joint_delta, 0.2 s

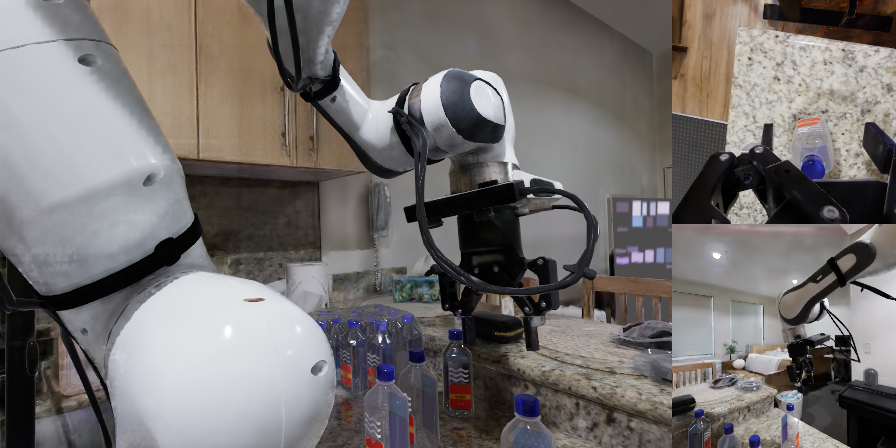R joints -1 -29 2 -145 -9 109 -1, 353 -31 267, -14 -16 -98, -12 98 -14, 72. Camera -88 -286 415, 61 79 1, 79 -61 -3

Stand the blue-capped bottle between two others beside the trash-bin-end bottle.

R541501552490574546602496
